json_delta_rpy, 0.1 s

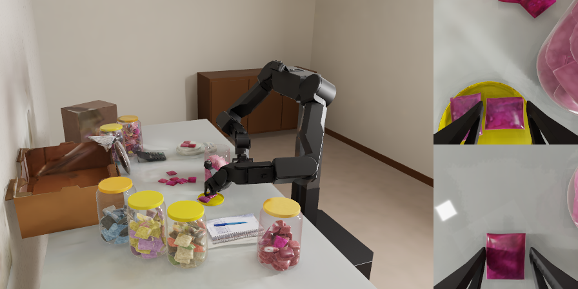R 281 55 14, 15 43 -89, 94 -35 -1, 52. L 485 168 26, 29 -56 -78, -88 -47 0, 51. Camera 981 1630 809, -32 -88 -34, -94 34 0

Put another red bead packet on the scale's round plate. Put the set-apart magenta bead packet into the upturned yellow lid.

{"right": {"position": {"x": 1.2, "y": -2.7, "z": 14.2}, "rotation": {"roll": 0.0, "pitch": -0.2, "yaw": -0.2}, "grip": 0.55}, "left": {"position": {"x": -3.7, "y": -0.3, "z": 13.3}, "rotation": {"roll": -0.4, "pitch": 0.1, "yaw": 0.0}, "grip": 0.55}}
